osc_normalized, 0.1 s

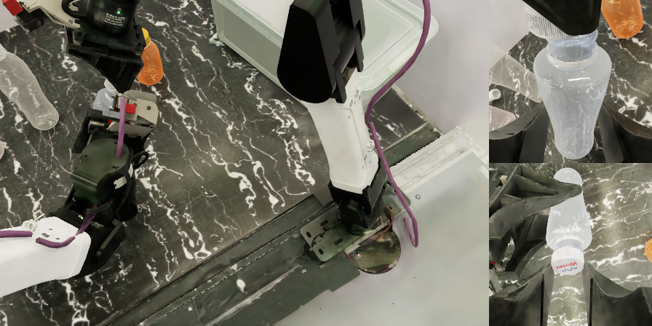R 333 -55 206, 2 54 -84, 96 -24 -13, 30. L 333 -7 117, 94 -32 -14, -35 -78 -52, 46. Camera -116 -3 705, 40 -25 -88, -53 -85 0

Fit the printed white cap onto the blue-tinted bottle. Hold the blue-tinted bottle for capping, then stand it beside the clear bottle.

[-0.002, 0.001, -0.003, 0.000, 0.000, 0.000, 0.55, 0.000, 0.000, 0.000, 0.000, 0.000, 0.000, 0.17]
